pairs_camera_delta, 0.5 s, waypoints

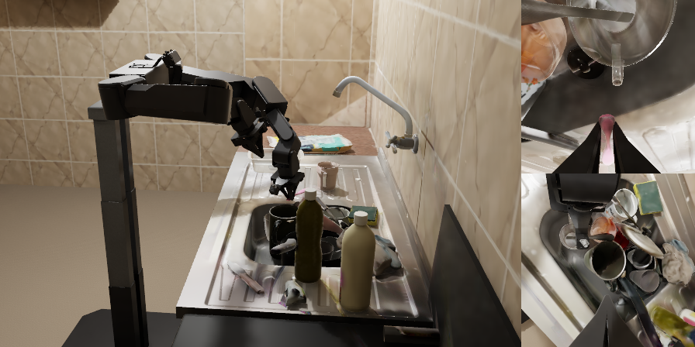R 2 -60 1772, 48 78 40, 75 -13 -65, 0. L 104 81 1991, 15 83 53, -85 -17 50, 11. Camera 789, 0 -94 -34

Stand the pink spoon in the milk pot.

R: position x=+0 y=+0 z=+0 rotation rx=+0.0 ry=+0.0 rz=+0.1 | L: position x=-41 y=-64 z=+3 rotation rx=-25.1 ry=-3.5 rz=+7.4 grip=-11
